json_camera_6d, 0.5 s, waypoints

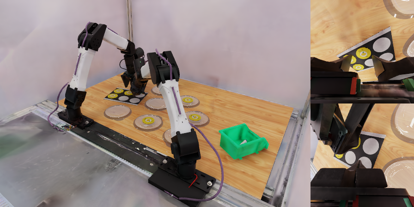R -117 -57 1296, -24 19 95, 92 35 17, 0. L -150 -100 1379, 14 80 59, 63 39 -67, 73. Camera 621, 0 -87 -49
{"right": {"position": [-0.117, -0.057, 1.296], "rotation": [0.305, -0.915, 0.264, 0.920, 0.355, 0.165], "gripper": 0.000}, "left": {"position": [-0.150, -0.100, 1.379], "rotation": [0.766, -0.460, 0.449, 0.629, 0.387, -0.675], "gripper": 0.073}}

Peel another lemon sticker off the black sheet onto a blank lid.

{"right": {"position": [-0.114, -0.031, 1.303], "rotation": [0.288, -0.908, 0.305, 0.928, 0.344, 0.145], "gripper": 0.000}, "left": {"position": [-0.155, -0.071, 1.384], "rotation": [0.773, -0.390, 0.500, 0.628, 0.368, -0.685], "gripper": 0.074}}
